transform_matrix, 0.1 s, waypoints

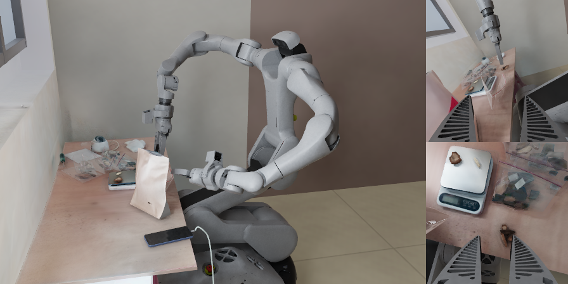R 212 -258 72, 17 6 -98, 5 -100 -5, 64. L 196 106 118, 22 -92 -32, -89 -5 -46, 103. Base. Camera 664 1619 834, -34 -88 -34, -93 36 0
right matrix: 0.984 0.046 0.175 0.212 0.036 -0.998 0.058 -0.258 0.177 -0.051 -0.983 0.072; gripper: 0.064
left matrix: -0.409 -0.885 0.222 0.196 -0.384 -0.054 -0.922 0.106 0.828 -0.462 -0.318 0.118; gripper: 0.103
base: 0.000 0.000 0.000

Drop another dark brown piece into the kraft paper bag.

right matrix: 0.986 0.035 0.163 0.212 0.027 -0.998 0.052 -0.261 0.165 -0.047 -0.985 0.070; gripper: 0.065
left matrix: -0.408 -0.884 0.228 0.196 -0.394 -0.055 -0.917 0.106 0.823 -0.465 -0.326 0.118; gripper: 0.104
